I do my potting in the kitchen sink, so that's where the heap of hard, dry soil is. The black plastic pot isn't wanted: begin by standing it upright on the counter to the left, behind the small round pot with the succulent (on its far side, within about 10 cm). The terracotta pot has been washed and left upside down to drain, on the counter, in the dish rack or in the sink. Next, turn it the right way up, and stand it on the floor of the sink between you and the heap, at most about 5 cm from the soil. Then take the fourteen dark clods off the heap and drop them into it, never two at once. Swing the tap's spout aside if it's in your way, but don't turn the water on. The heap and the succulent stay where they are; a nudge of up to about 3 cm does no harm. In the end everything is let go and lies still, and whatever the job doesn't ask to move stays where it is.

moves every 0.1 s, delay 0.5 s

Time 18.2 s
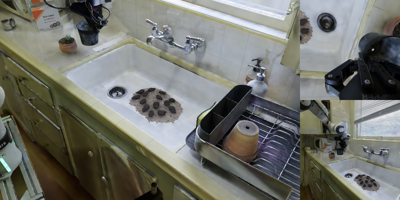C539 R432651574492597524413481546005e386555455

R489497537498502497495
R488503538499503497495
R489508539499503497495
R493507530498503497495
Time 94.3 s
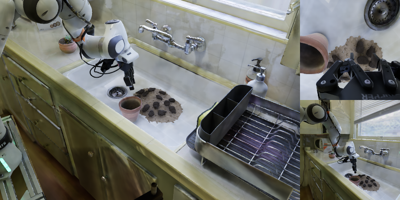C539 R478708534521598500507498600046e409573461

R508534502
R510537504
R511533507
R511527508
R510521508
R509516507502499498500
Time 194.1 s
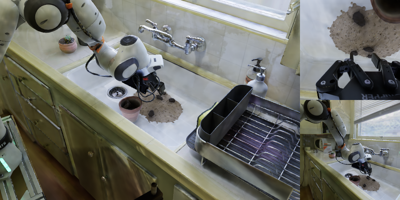C539 R510703516534590526429507570047e419573449

R516511512503499503500
R512509509502499503500
R509508508502499503500
R508507508502499503500
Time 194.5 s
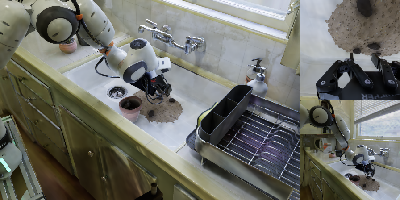C539 R517707520533590528429504570047e425581449

R509507508502499504500
R509507507502499504500
R509507506502499503500
R507506505502499503500
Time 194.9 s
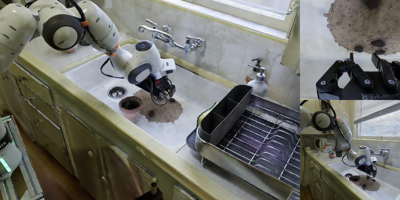C539 R521710522532590529429503570047e428586449

R504505505502499503500
R502504504502499503500
R501503503501499503500
R501502503501499503500
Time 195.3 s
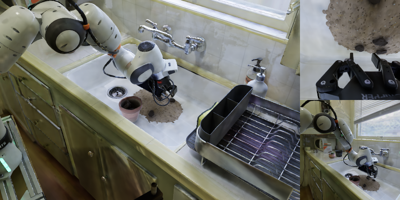C539 R523711523532590529429502570047e429588450

R501502503501499503500
R501502502
R501502501
hold
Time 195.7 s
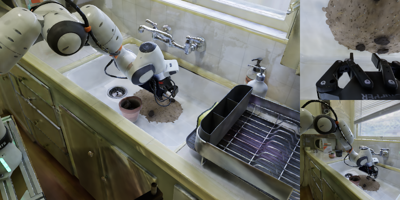C539 R525712524532590530428502570047e430590449

hold
hold
hold
hold
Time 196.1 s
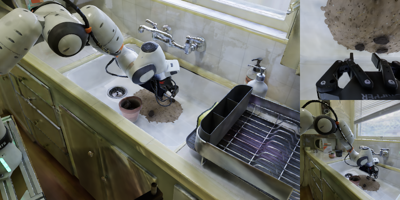C539 R525712524530590531428500569047e430591449

hold
hold
R502510504
R505519508
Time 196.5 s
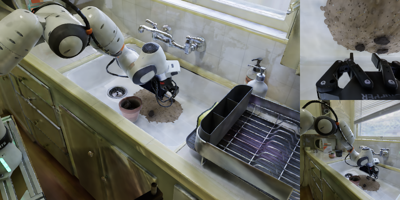C539 R525713525529591531428499569047e431592449

R507525510
R507521510
R507520510
R508516509
R508514508
R507513507
R507512506
R506511506
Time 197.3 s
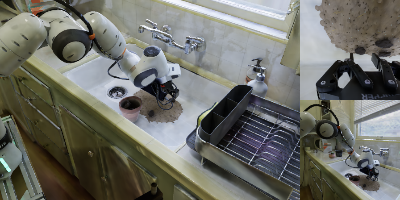C539 R526718526528591531428498569047e432596450

R506510505
R505508504
R505507503
R504505503
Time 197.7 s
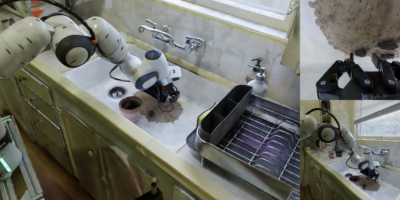C539 R527722528528591532428498569047e433601451

R503504502
R502502502
R502501501
R501500501499500499460
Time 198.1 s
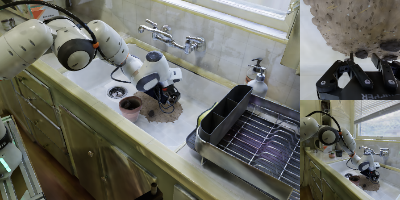C539 R528725529528591532428498569047e434604452

R501500500499500499460
R501501500499500499460
R501501499499500499465
R501501499499500499470
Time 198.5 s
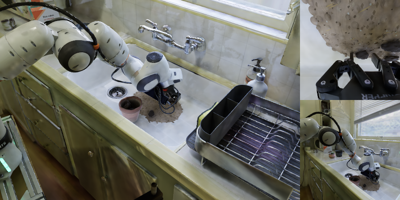C539 R528725529528590532428498569047e434605452

R501501499499500499470
R501501499499500499470
hold
hold
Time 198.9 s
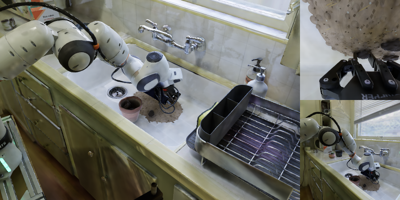C539 R528725530528590532428498569031e434605452

hold
hold
hold
R496486494
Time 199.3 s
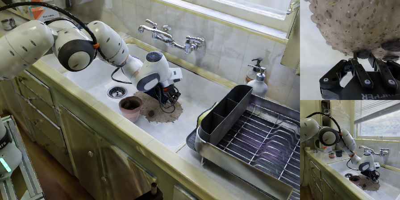C539 R529725530529591531427499569031e434605453

R491472489
R475459480
R457450473
R442445466
R448457471
R442457468
R438456467
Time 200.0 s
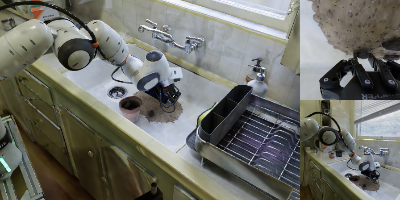C539 R529723529530590531428500569031e433603453

R432452465
R443460472
R441457471
R439455470
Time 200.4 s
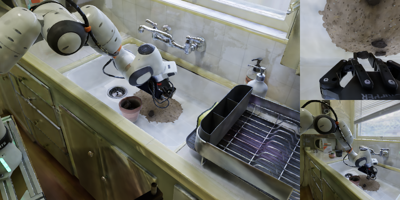C539 R521712523531590531428501569031e429588449

R435467472
R436479475
R441490479
R455494486
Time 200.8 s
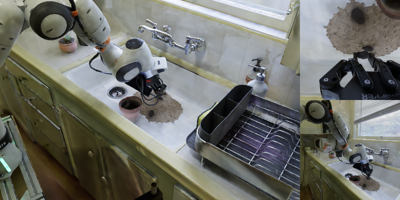C539 R509703516530590530428500570031e422574445

R463495489
R468494491
R470494493
R471493494
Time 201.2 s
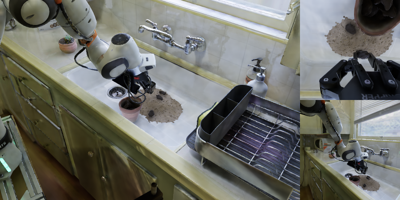C539 R496696509529591530428500570031e414563440

R474492496
R476492496
R477492497
R477492497
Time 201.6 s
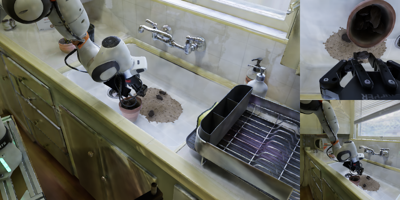C539 R487698506529591530428500570031e411561439

R477492498
R480491499501499500531
R482490500501499500531
R485489501501499499531
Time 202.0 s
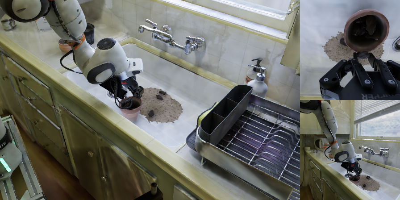C539 R484699504529591530428500570031e410560439

R486489500501499499524
R486490500501499499515
R486490500501499499506
R488491500
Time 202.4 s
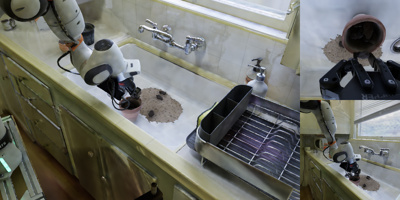C539 R482699504529591530428499570034e410559438

R492494499
R497496498
R500499498
R502501499
